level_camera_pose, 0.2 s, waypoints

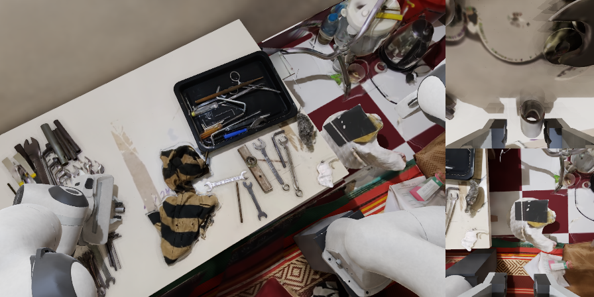R 487 717 339, 0 100 -2, 89 0 45, 23. L -319 991 113, 58 81 -1, 0 1 100, 31. Camera 1015, 0 95 30, 100 0 0
R622679335500600498589500545023 L420748278558581499500501600031

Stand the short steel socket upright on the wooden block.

L420749279558582500500500600032
